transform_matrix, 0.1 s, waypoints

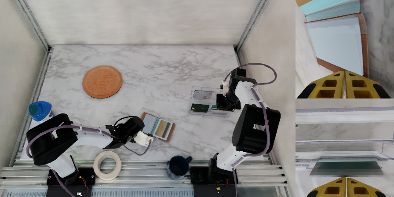R 293 -377 68, 11 -1 -99, -12 -99 -1, 0. L 225 18 18, 57 -36 -74, -60 43 -68, 0. Camera -164 -6 944, 51 -2 -86, -1 -100 1
right matrix: 0.987 -0.122 0.107 0.293 -0.122 -0.993 -0.007 -0.377 0.107 -0.006 -0.994 0.068; gripper: 0.000
left matrix: -0.561 -0.601 0.569 0.225 -0.827 0.427 -0.364 0.018 -0.024 -0.675 -0.737 0.018; gripper: 0.000

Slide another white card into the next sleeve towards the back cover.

right matrix: 0.986 -0.121 0.113 0.299 -0.121 -0.993 -0.009 -0.377 0.113 -0.005 -0.994 0.070
left matrix: -0.569 -0.615 0.546 0.223 -0.822 0.458 -0.339 0.020 -0.041 -0.641 -0.766 0.004
